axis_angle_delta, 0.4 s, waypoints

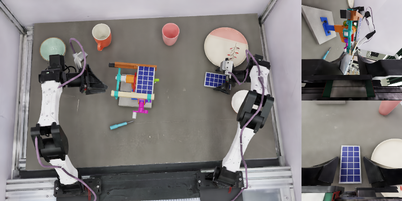R 452 -336 21, 20 87 -46, 98 -21 2, 85. L 377 162 215, 9 -94 -33, 0 -33 94, 40. Camera -14 -11 1441, 26 -1 -97, -5 -100 0

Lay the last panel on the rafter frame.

right position: 0.0 0.0 0.0; rotation: -0.27 -0.41 0.87 0.8; gripper: 2.9
left position: 0.0 0.0 0.1; rotation: 0.58 0.77 0.27 0.6
